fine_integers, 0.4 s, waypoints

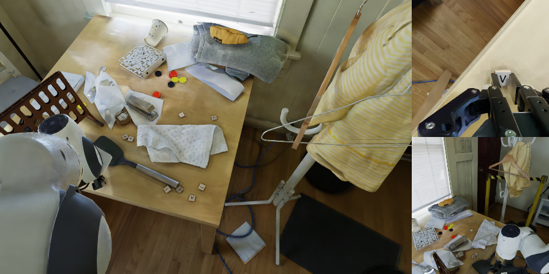R 354 442 16, -1 0 -100, 45 89 -1, 17. Camera 301 -46 868, 41 31 -85, 62 -79 1
35353,44170,1582,-7266,-30503,78,1719

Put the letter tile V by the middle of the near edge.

35385,44231,1497,-7318,-30525,55,27
